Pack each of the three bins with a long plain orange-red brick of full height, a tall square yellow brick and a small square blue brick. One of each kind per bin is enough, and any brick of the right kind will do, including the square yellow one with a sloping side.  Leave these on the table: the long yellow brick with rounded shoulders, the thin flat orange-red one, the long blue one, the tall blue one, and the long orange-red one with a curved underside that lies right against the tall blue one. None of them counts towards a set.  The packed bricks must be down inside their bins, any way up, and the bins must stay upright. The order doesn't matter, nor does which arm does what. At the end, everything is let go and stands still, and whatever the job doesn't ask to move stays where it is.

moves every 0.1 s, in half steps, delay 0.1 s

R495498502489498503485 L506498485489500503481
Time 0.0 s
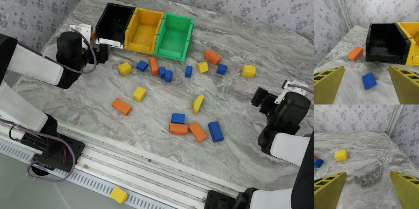C564 R598660337545545577587497451093 L436661393508546589599506488093

R490498501479498509485 L512498470479502509481
R476466526458492513477 L541468436459506516471
R465426554446488518484 L570436413445508520481
R456426570433482522492 L585442385429510524490
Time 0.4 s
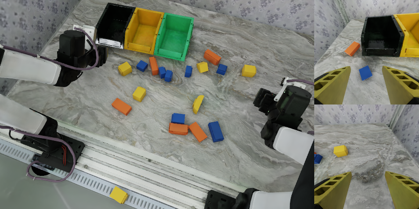C564 R597659340540556572589496454068 L441658388510555583598508483061

R450464552418482527500 L575482359414508534500
R442532525398480535500 L557534328397508545500
R432572507385474541500 L551550315390510548500
R431568491395474540500 L546546315391512547500
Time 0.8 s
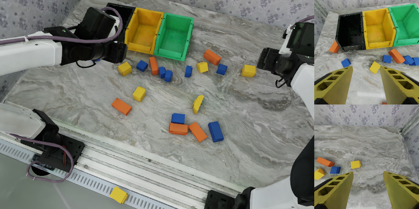C564 R592645360528577558593493464064 L463647373515579560594508466056

R432544482410474539500 L544538316392514541500
R446526461435480530500 L534524338406514532500
R458518451454486520500 L524514360419510526500
R467514445469492515500 L501506400445504520500
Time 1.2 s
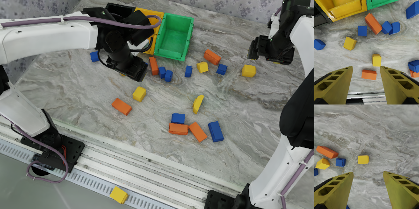C564 R587650366511595529597496475064 L476651352506598518588503452056

R476510461478494511500 L487500433463500516500
R481504480487494507500 L481498457477498512500
R484502488490494506500 L483496472485498510500
R486502492493496505500 L487496479488498509500
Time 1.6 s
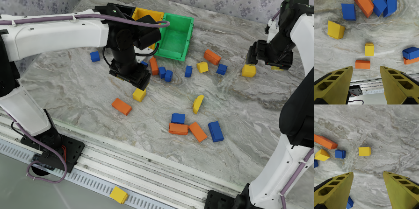C564 R585651361508597521597497477064 L477652344502600502587499451056

R490504494495498504500 L486496483491498509500
R496506495 L488496484492498509500
L489498487493498508500
L491500488494500506500
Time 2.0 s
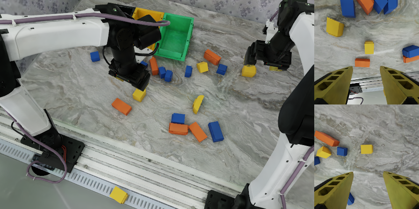C564 R583651360505598519598499478064 L477651343501600500587499451056

L493502492
L496500495
hold
hold
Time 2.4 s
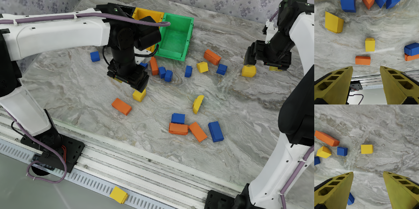C564 R583651360505598519598499479064 L475651342499600498587500451056

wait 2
L500500500500516500500
L498500499501534498500
L487500495501566498500
L478500490501594498500
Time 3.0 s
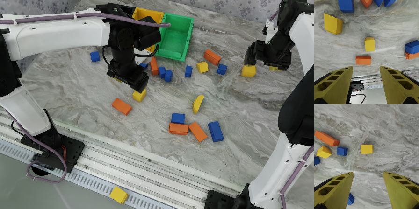C564 R583651360505598519598499479064 L475651342498600497583500445056

L468500487501616498500
L461498483501630498500
L466496488506638494500
L468498491507640492500
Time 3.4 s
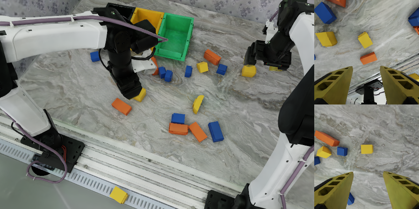C564 R583651360505598519598499479064 L472652341496600497545499411056

L472530496509642491500
L480562503511644488500
L478590502510630490500
L484602505510618490500
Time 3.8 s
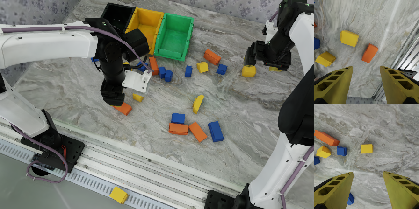C564 R583652360505598519598499479064 L466658338495600498480497402056

L492580509509578489500
L499562513509544489500
L503540515507520492500
L496536511504508497500
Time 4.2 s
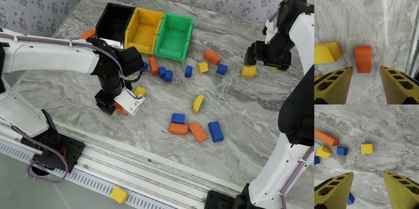C564 R583652360505598518598499479064 L464670337496600500445498417056

L491526509
L490518506
L490514506
L490512506
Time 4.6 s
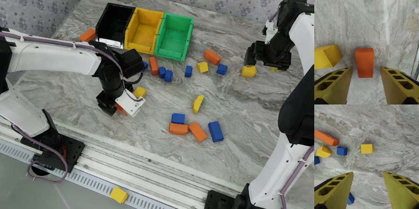C564 R583652360505598518598499479064 L464672337497600500443499418056

L488512505
L488512505
L489510503
L495506504
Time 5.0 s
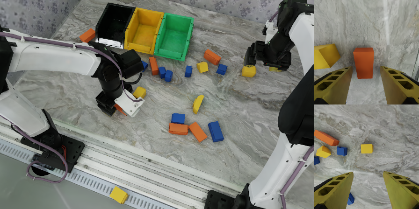C564 R583652360505598518598499479064 L463673337497600500443498418056

L498502503
hold
hold
hold
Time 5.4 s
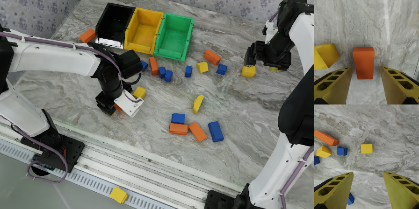C564 R583652360505598518598499479064 L463674338497600501443499418056

hold
L498498499500500500463
L500498500500500500463
L500498500500500500480
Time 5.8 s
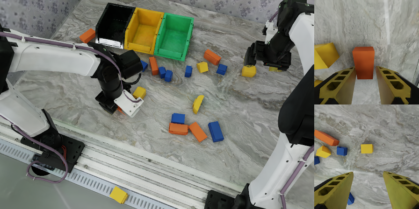C564 R583652360505598518598499479064 L463674338497600501443499418035

L500498500500500500488
L500498500500500500488
L500500500500500500488
L492488493496500503490
L482476487494500506490
L480434491493498508490
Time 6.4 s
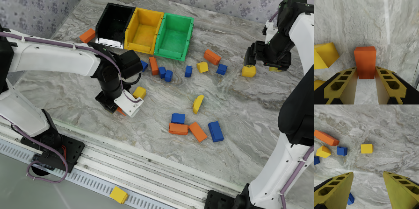C564 R583652360505598518598499479064 L463674338496600501443499418031

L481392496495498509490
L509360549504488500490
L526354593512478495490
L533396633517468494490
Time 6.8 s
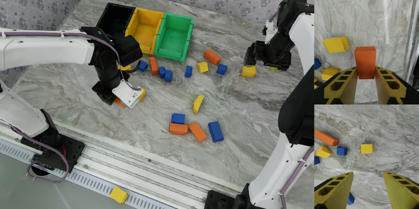C564 R583652360505598518598499479064 L464659343498600502446500416031

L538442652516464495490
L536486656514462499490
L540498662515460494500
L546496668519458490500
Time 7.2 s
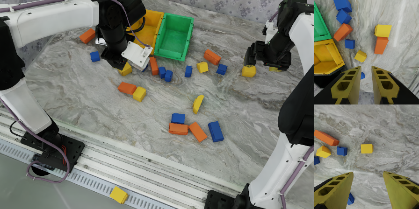C564 R583652360505598518598499479064 L470650367501599511463511408019

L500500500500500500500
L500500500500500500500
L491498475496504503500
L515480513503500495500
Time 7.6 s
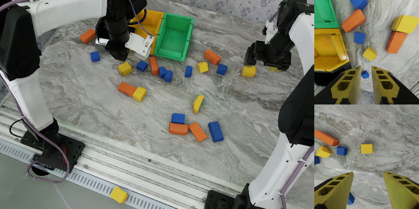C564 R583652360505598518598499479064 L469652375497599512471511405019

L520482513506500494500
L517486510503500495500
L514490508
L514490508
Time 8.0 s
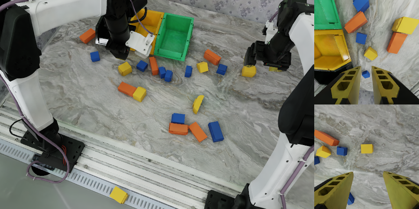C564 R583652360505598518598499479064 L470651376498599513471512405019

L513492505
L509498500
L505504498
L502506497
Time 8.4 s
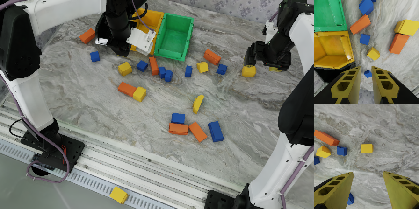C564 R583652360505598518598499479064 L471649378500599515471514405019

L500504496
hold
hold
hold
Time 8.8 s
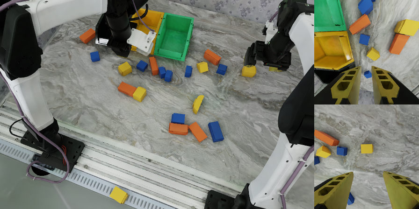C564 R583652360505598518598499479064 L471650378500599514471514405019

L498500495497484498535
L497500494496468495535
L496500495492436493518
L497500498490410490500
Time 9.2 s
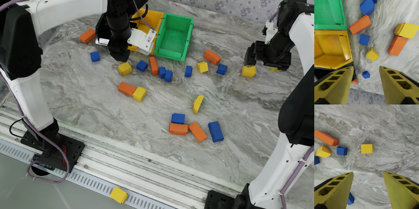C564 R583652360505598518598499479064 L471650377500599513479513403053

L501524503488388489500
L501548507488374489500
L493580508488384493500
L493600508490398494500
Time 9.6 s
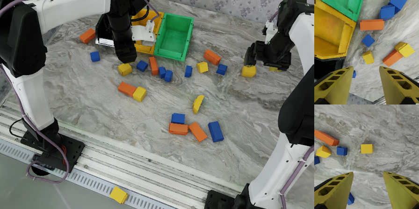C564 R583652360505598518598499479064 L471653376499600507528507404053

L489594503492432498500
L492576502497462498500
L495548504501482498500
L498532503503492499500
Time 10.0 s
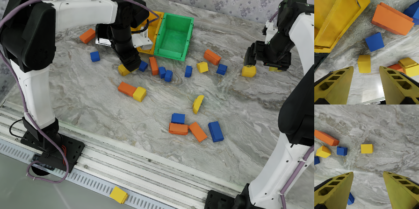C564 R583652360505598518598499479064 L470666375497600501557502418053

L498524503
L495522502
L493520501
L493518501
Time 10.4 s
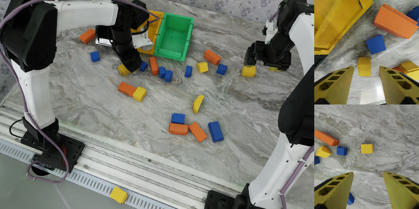C564 R583652360505598518598499479064 L470667375498600502559502419053

L493518501
L494518499
L494514499
L495508502
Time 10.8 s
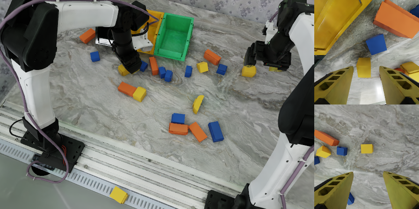C564 R583652360505598518598499479064 L470669375498600501559502419053

L498502503
L498500503
hold
hold
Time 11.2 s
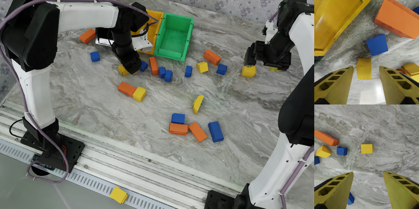C564 R583652360505598518598499479064 L470669375498600501559502420053

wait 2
R503510515501498498500
R506520531
R509540549504498497500
R512550564508498498500
R513544571511496497500
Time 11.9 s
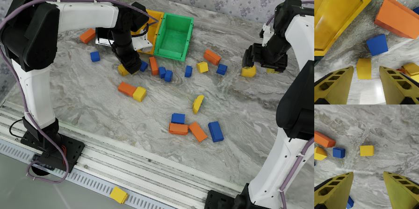C564 R584658362504599515598499479064 L470669375498600501559502420053

R510530568513496498500
R509522558513496498500
R506518542511496497500
R504516534511496497500
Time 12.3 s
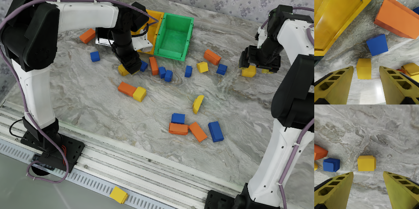C564 R585667368504599516598499479064 L470669375498600501559502420053

R502516529508496498500
R502516524505496498500
R499520518
R498516515
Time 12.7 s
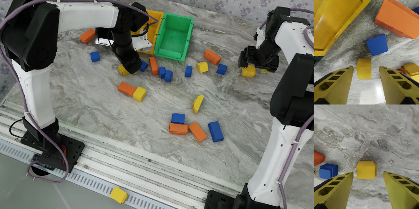C564 R586670371505598518598499479064 L470669375498600501559502420053

R499510513
R499510511
R497514505501498498500
R496516503
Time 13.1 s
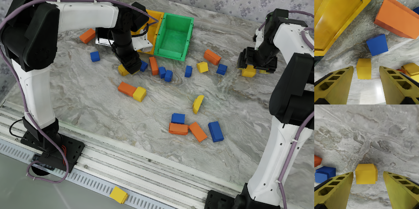C564 R586672372505598519598499479064 L470669375498600501559502420053

R496510503
R496508503
R495508502
R494508503
R495508502
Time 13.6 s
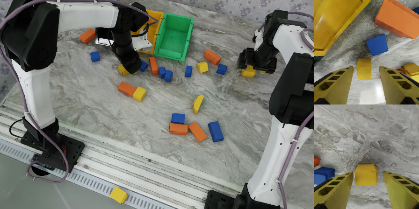C564 R586673372505598519598499479064 L470669375498600501559502420053

R496506503
R496504503
hold
hold
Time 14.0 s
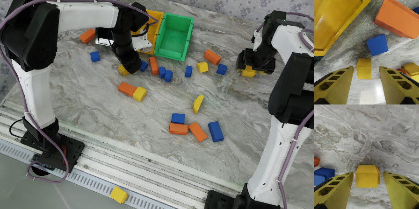C564 R585674372505598519598499479064 L470669375498600501559502420053

hold
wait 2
R502498501500498500467
R502498501500498500467
R500498500500500500482
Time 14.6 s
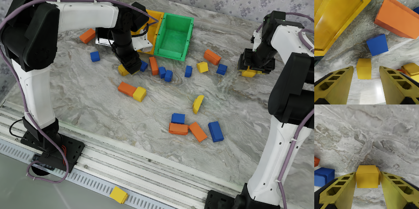C564 R585674372505598518598499480045 L470669375498600501559503420053

R502498501500500500489
R502498501500500500489
R500498500499500502489
R498488492496500503490 L494488494497500501500
R496478482494500503490 L489476487494500503500
R491436475495498502490 L492442486496504503500
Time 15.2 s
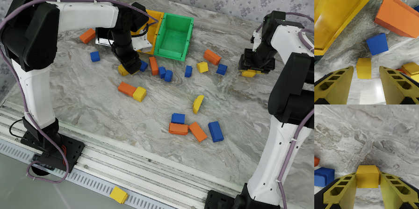C564 R585674372505598518598499480042 L469669374497600500559502420053

R484394468495494502490 L497406489498508499500
R448342494514472499490 L511400481506538494500
R415298521535450495490 L519406467511568488500
R377294560555428487490 L514430434509600489500
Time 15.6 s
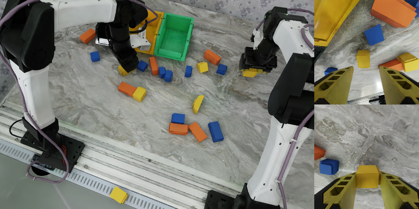C564 R582667369504599515599498486042 L467663372494600498554501416053

R355310591569414484490 L511456410505622491500
R351366607568408476490 L508476399501632494506
R357410619569408470490 L509480402501636494506
R364436623566412464490 L513478427503614490500
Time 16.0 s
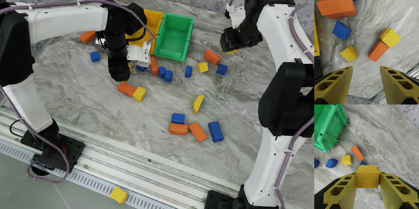C564 R559647381500592540595488528042 L466658359494600499504500400057

R366450624565414458490 L518476448505592487500
R366474624559418453490 L519478474505560487500
R367490627555420446490 L520482488505536487500
R379488622551430446490 L524482495505522487500
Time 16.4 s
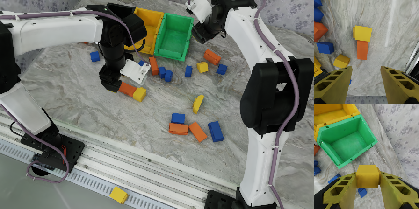C564 R535646396491580559569463562042 L466657352494600500464498407059

R391476613550436448490 L523482497505514487500
R432460584541458463490 L523482497505512487500
R469456556533474475490 L523482497503510486500
R496456532521490487490 L520484497502508488500
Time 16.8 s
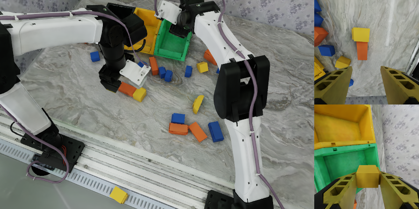C564 R517650409485573567536441572042 L467657352495600501459499409059

R507454529520498493490 L515490497500504491500
R509458525517502498490 L510496499
R507466520514502499490 L505498498
R507468520513504501490
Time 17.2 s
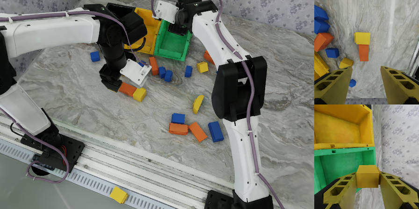C564 R516649411486571569530437571042 L469655351500600502456502410059

R507468520512504502490
R506470517512504502490
R506474515510502503490
R505486507506502501490
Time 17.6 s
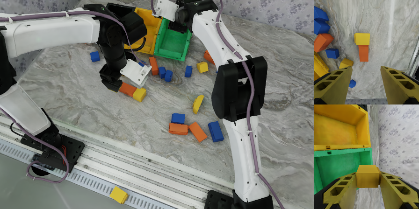C564 R516646412486568572530434569042 L469655351500600502456502410059

R505490503
R506494501
R505496498
R505496498
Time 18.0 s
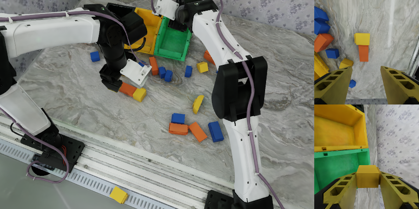C564 R516645413486567573531432567042 L469655351500600502456502410059

R501498498
R499496497
R499498497
R499498497
R499498497
R499498497
R499498497
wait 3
R492504502502498501490 L509510509503500499500
R486512508503498502490 L517522519
R481540514 L521552523
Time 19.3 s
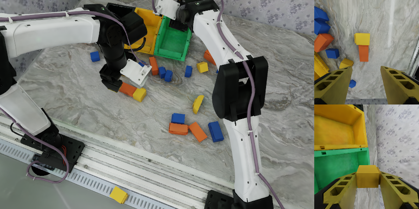C564 R517645414486566574531432567042 L469655351500600502456502410059

R476564519503496502490 L520576525
R474584518 L516590520
R478598515 L502588508498500508500
R477602512494496499490 L496574500498502508500
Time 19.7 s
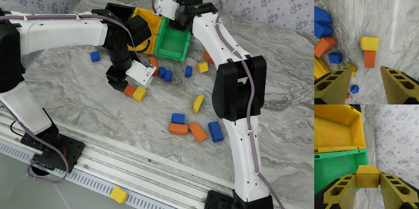C564 R516647416486563576532430564042 L473662355502600504456505410059

R477594508494496499490 L492562498498500508500
R478582506494496499490 L488558498498500508500
R476568505 L486556497497500510500
R477562503 L483552493495500509500
